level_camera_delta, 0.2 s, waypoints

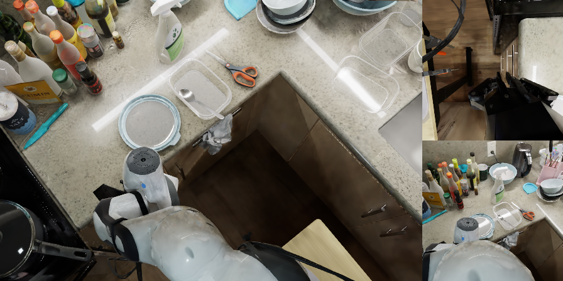R -200 1210 153, -17 97 -16, -62 2 79, 22. Camera 1258, 0 96 28, 100 0 0

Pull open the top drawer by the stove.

R520510480509493520507
